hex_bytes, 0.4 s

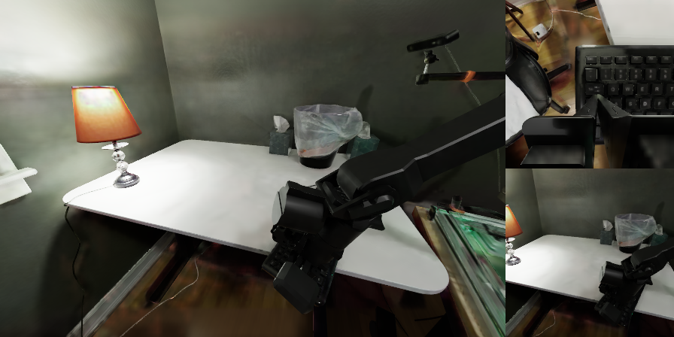R 91 353 239, -26 95 20, 58 -1 81, 0. Camera 385, 0 44 90, 100 0 0

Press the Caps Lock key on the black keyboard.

7DF80683E800800800FFF
